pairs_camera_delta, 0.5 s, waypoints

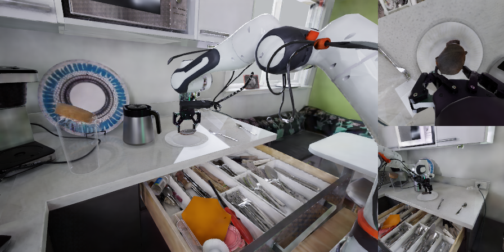R -14 24 957, -4 93 35, -95 7 -29, 79. Camera 382, 4 -94 -32

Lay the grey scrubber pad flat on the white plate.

position x=-4 y=+22 z=+26 rotation rx=-1.7 ry=-4.4 rz=-1.7 grip=-17
